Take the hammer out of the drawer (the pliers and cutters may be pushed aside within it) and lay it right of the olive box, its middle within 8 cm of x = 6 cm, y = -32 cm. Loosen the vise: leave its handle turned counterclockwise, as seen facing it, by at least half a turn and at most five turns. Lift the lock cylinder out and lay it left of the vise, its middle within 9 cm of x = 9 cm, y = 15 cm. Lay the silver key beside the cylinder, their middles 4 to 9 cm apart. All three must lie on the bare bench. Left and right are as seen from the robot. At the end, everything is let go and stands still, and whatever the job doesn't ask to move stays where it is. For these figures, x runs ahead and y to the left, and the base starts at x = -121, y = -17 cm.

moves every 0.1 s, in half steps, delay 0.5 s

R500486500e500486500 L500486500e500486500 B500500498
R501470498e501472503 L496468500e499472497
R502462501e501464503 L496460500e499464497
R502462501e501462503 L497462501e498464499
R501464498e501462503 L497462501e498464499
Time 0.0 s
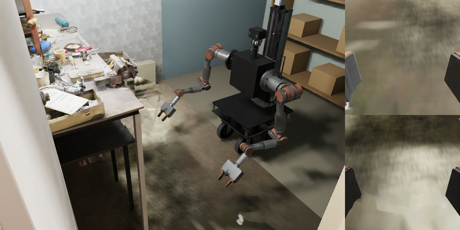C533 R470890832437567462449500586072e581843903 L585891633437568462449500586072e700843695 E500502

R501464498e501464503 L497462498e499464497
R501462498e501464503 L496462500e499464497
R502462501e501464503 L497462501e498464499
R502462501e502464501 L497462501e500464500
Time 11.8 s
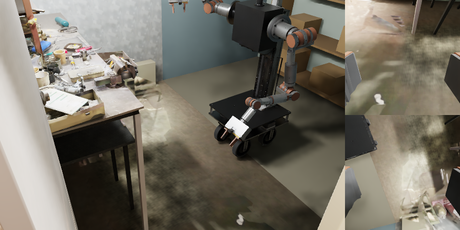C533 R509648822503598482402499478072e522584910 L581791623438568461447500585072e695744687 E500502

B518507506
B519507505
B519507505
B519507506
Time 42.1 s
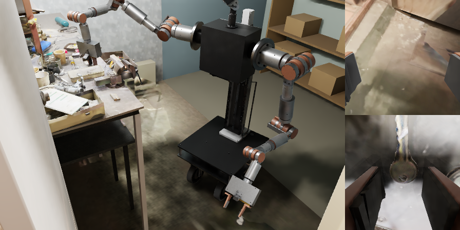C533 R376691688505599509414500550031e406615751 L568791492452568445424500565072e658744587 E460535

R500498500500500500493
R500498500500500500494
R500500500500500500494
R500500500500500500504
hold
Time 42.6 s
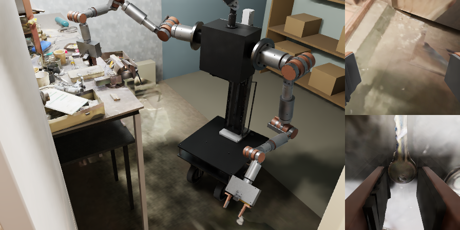C533 R376691688505599509414500550022e406615750 L568791492452568445424500565072e658744587 E460535

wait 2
R500494500
R500488500
R500468500
R500450498
R508430489500496500500
R515420482500494500500
R533416466498486502500
R549416455498476502500
R557426440496472501500
R561442428496472501500
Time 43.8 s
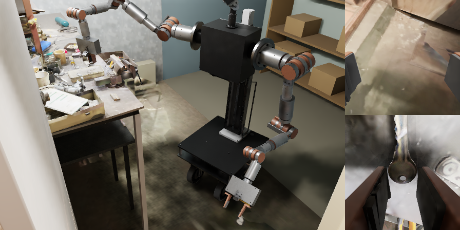C533 R376684689506599509414500551022e407612749 L568791492452568445424500565072e658744587 E460535

R563464414494472501500
R562484404494472501500
R563492402494472501500
R563496398494472501500
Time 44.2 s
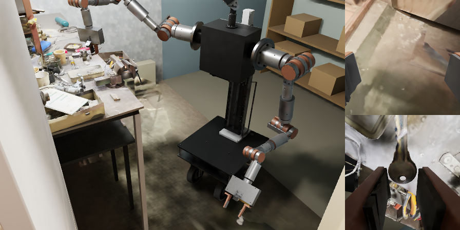C533 R386665679504600507407501537022e412603742 L568791492452568445424500566072e658744587 E460535

R563496402494472501500
R563496400494472499500
R565496396494474499500
R565498398494474501500
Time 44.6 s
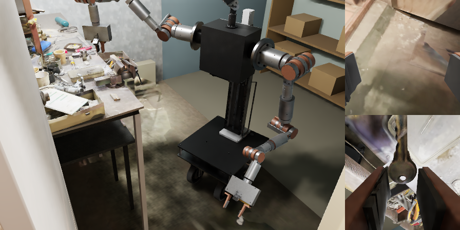C533 R398660662502600504402501519022e415598732 L568791492452568445425500566072e658744587 E460535

R565498402494472501500
R565500398494472501500
R561524410498480502500
R555544425502488500500
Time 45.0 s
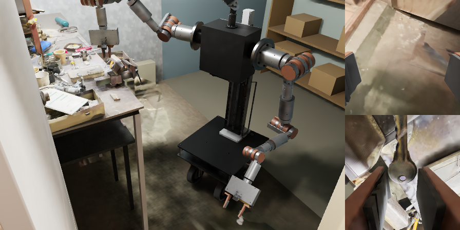C533 R413658637501600499400501496022e420596714 L568791492452568445425500566072e658744587 E460535

R548568444508492501500
R542586458512496504500
R526590475512500504500
R512584490510500501500
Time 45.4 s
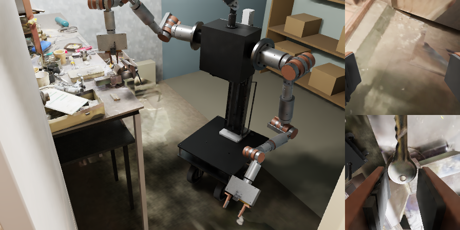C533 R424658619501600494402500479022e426597698 L568791492452568445425500566072e658744587 E460535

R507572497508498501500
R502560500
R502540500
R502526500
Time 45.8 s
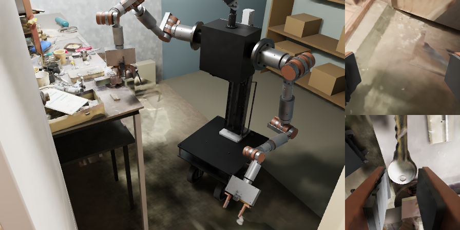C533 R435675606500600501404500473022e432604683 L568791492452568445424500566072e658744587 E460535

R500514500
R500508502
hold
hold
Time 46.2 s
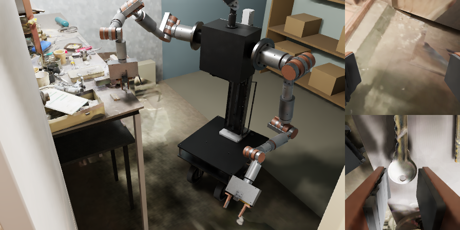C533 R436688605499600504404500473022e432609679 L568791492452568444424500565072e658744587 E460535

hold
hold
R500500500502500500514
R500500500502500500511
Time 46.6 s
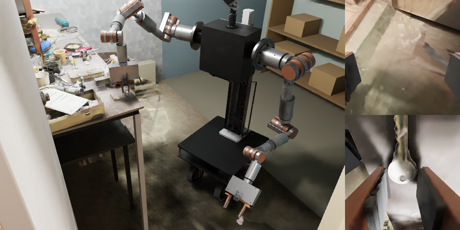C533 R436690605499600504404500472022e432610678 L568791492452568444424500565072e658744587 E460535

hold
hold
hold
hold
R500488500
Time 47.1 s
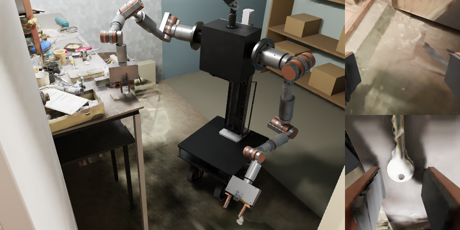C533 R436690605499600504404500473032e432611678 L568791492452568444424500565072e658744587 E460535

R500478500
R500450500494502499500
R500424500490502499500
R499398504484504496500
R501386506477504495500
R494394525476508496500
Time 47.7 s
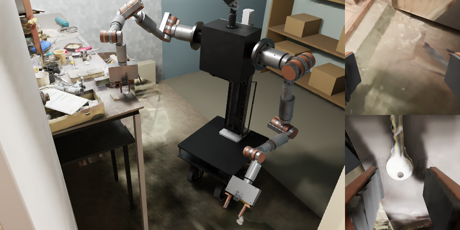C533 R436690605499600505404500473033e432610679 L568791492452568444424500565072e658744587 E460535

R489408545481512495500
R479434576488518498500
R469458599494524499500
R464472610496526499500
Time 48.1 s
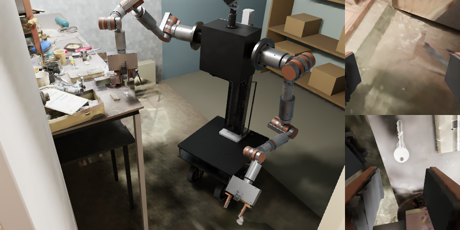C533 R436673606501600496403500475033e431603685 L569791492452568444424500565072e659744588 E460535

R463484612498526500500
R465492614498524500500
R463496616498524500500
R463498616498524500505
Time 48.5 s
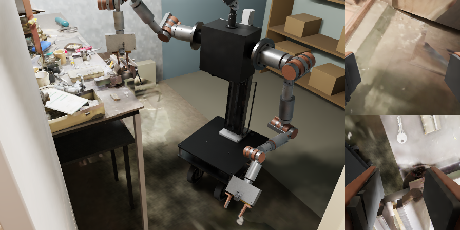C533 R433656622502599484401500488033e424593709 L569791492452568444424500565072e659744588 E460535

R463498616498526500505
R465498612498526500500
R465498612498524500500
R465498614498524500505
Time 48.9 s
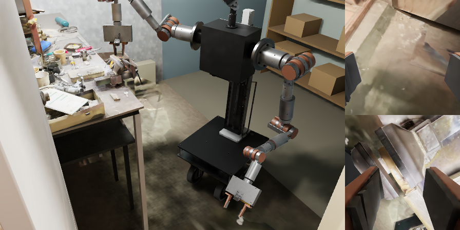C533 R425655646499599483400500508033e418593734 L569791492452568444424500565072e659744588 E460535

R465498610498524500505
R467504612496522501500
R469510611493520503500
R474516609489516504500
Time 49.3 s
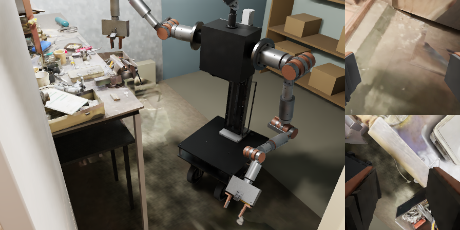C533 R418655668496599484403500525038e415600754 L568791492452568444424500565072e659744588 E460535

R476520608487514506500
R476522608485512508500
R474524623487516506500e640492656
R473526625491520505500
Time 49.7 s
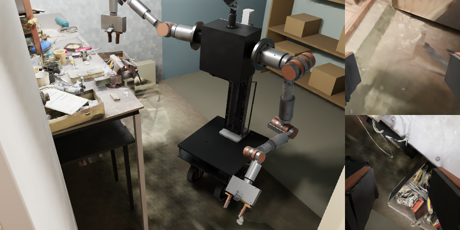C533 R410657694492599485409499542042e414615775 L568791492452568444424500565072e659744587 E460535

R472526621491518507500
R475528618489516505500
R478528612491516505500
R479542590493514505500
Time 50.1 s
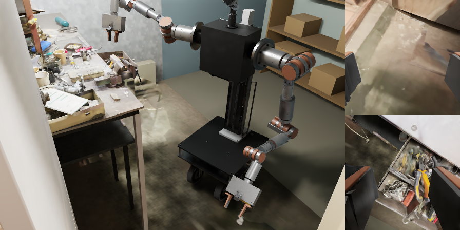C533 R403663721486597478415499553042e428630800 L568791492452568444424500565072e659744587 E460535

R480558568494510501500
R484568544e550524519
R488574527e536516513
R493558517
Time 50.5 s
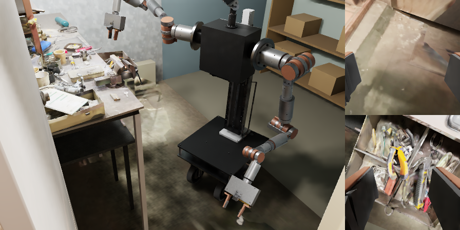C533 R398670746479594475421499562042e451635819 L567791492452568445425500566072e658744587 E460535

R497536510
R497516506
R500504502
hold
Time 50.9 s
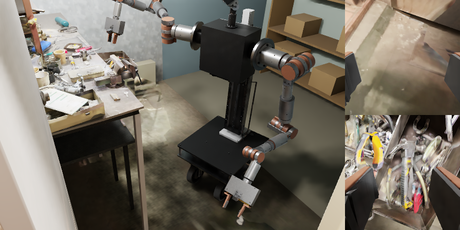C533 R394684756477593473424500565042e463642825 L567791492452568445425500566072e658744587 E460535

hold
R500508502507500497500
R498516502511500493500
R496534499516500486500
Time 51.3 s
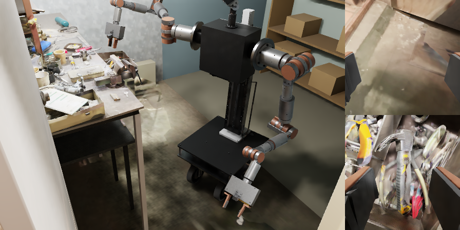C533 R393689757477594473424500565042e464643826 L567791492452568445425500566072e658744587 E460535

R496548499523500481500
R497556495518498484500
R497558495512498490500
R497558495507500493500
R495556493
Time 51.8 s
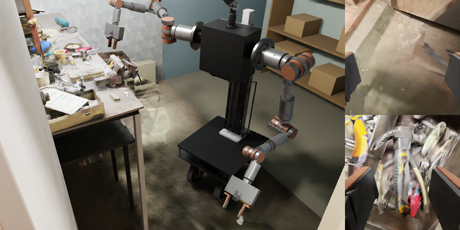C533 R393691758480595478424499565042e462641824 L567791492452568445425500566072e658744587 E460535

R497544495
R498534498e498490498
R498526498e500490498
R500520500
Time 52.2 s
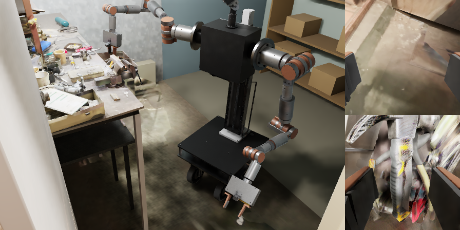C533 R392705757490599490424499565042e452638820 L568791492452568445424500566072e658744587 E460535

R500512498
R500506500
R500502500500500500460
R500500500500500500460
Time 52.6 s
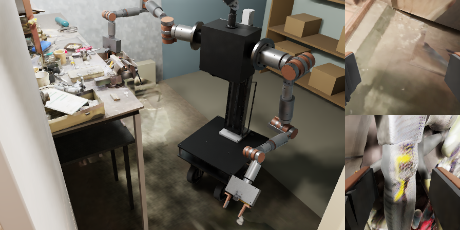C533 R391713756491599490424499565042e450637819 L568791492452568445424500566072e658744587 E460535

R500500502500500500471
R500500500500500500471
R500500500500500500471
hold
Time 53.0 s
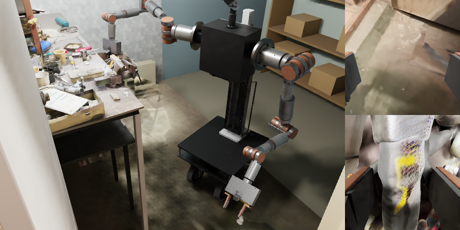C533 R391715755491599490424500565030e450637819 L568791492452568445424500566072e658744587 E460535

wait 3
R500494500
R500492502
R500480502
R500468502
R501452504
R507442507
R517436511
R527428512
R525422506e525470506
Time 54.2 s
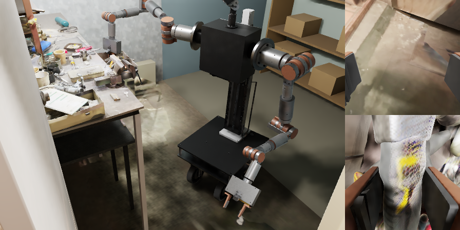C533 R391712755491599490424500565030e450637819 L568791492452568445424500566072e658744587 E460535

R522418501e518464501
R512416490
R502414474
R495430453504506503490
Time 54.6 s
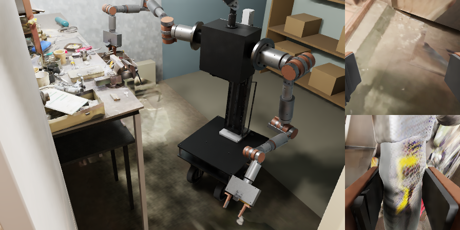C533 R395698757491599490424500565030e453634819 L568791492452568445424500566072e658744587 E460535

R488442432506508503490
R488464415510510501490
R484476399512512502490e408458420
R485484391512512502490e402466405
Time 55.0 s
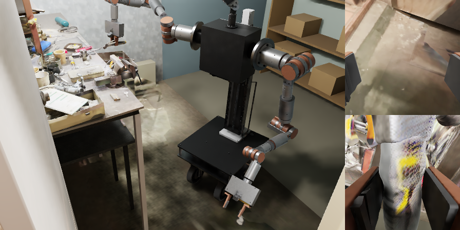C533 R398682757491599490424500565030e453629818 L567791492452568445425500566072e658744587 E460535

R485486391512514500490
R483488395512512500490
R483494393512512502490
R474504401514512502490
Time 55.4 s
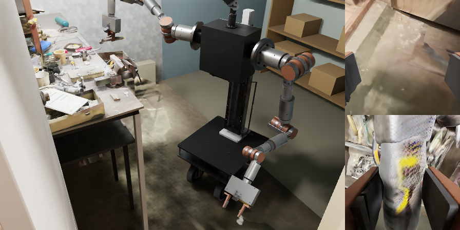C533 R396671742489599496430495572030e439622808 L567791492452568445425500566072e658744587 E460535

R466512410516512502490
R459528421520512503490
R450530426520512505490
R454538441518512505490
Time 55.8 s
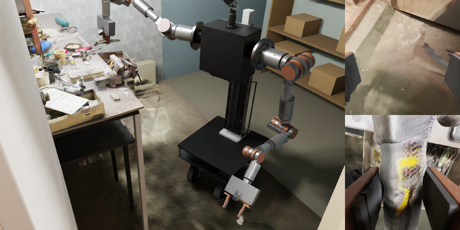C533 R392667718487599505439488578030e419618785 L567791492452568445425500566072e658744587 E460535

R459540448514508504490
R469544463510506503490
R479548479506504501490
R489544490
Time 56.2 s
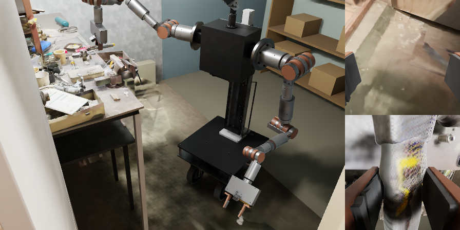C533 R382670697485597519448476582030e411609758 L568791492452568445425500566072e658744587 E460535

R495538495
R498526498
R500518500
R500512502
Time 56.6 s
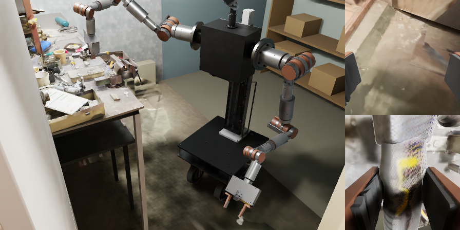C533 R375680688485595526452470582030e409607743 L568791492452568444424500565072e659744587 E460535

R500508500
hold
hold
hold
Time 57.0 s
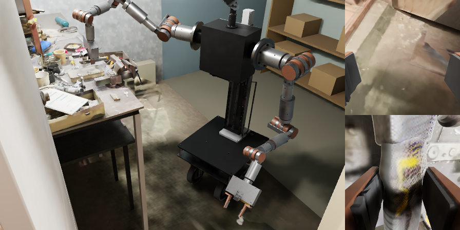C533 R375686687485595527452469582030e408609740 L568791492452568444424500565072e659744588 E460535

hold
R500498500500500500517
R500498500500500500517
R500500500500500500510
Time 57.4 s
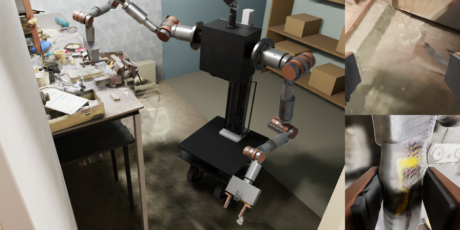C533 R375687687485595527452469582030e407610740 L568791492452568444424500565072e659744588 E460535

hold
hold
hold
R500492498
R503484496
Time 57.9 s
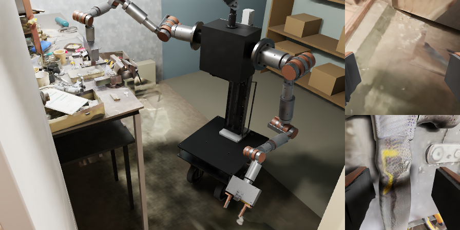C533 R375687687485595527452469582047e407609740 L568791492452568444424500565072e659744588 E460535

R505468493
R508454489
R513440494488498500500
R518430503476498498500
R521420511464498497500
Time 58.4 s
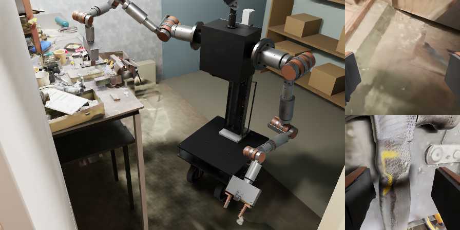C533 R374686686485595527453469583047e408608741 L568791492452568444424500565072e659744588 E460535

R524416518456496496500
R520434515466496497500
R513456508478498497500
R506478503488500498500
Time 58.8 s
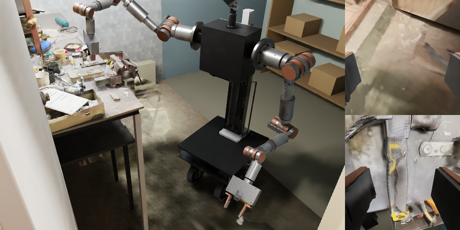C533 R377673685484597518452477584047e410606746 L569791492452568444424500565072e659744588 E460535

R500494500
hold
hold
hold
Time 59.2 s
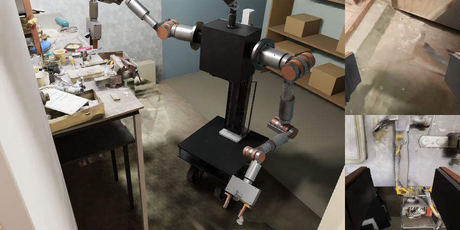C533 R381660689487599494450498587047e411610762 L567791492452568445425500566072e658744587 E460535

hold
hold
hold
hold
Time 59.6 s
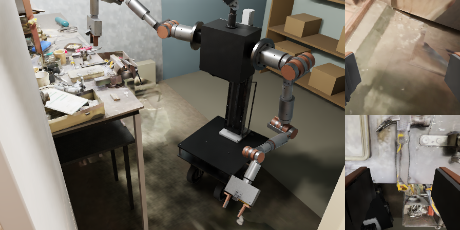C533 R382659689487599492450500587047e411610765 L567791492452568445425500566072e658744587 E460535

hold
hold
hold
hold
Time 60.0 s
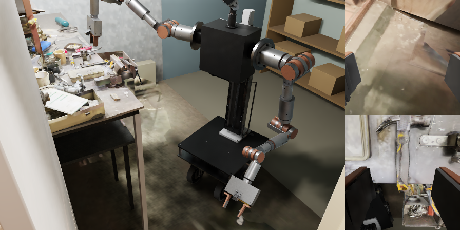C533 R382659689487599493450500587047e411610765 L567791492452568445425500566072e658744587 E460535

hold
hold
hold
hold
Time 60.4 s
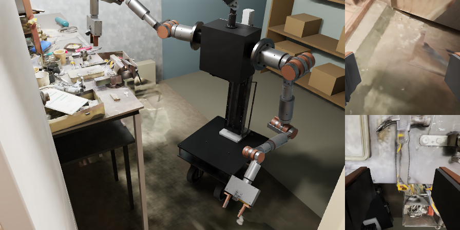C533 R382659689487599493450500587047e411610765 L567791492452568445425500566072e658744587 E460535

done
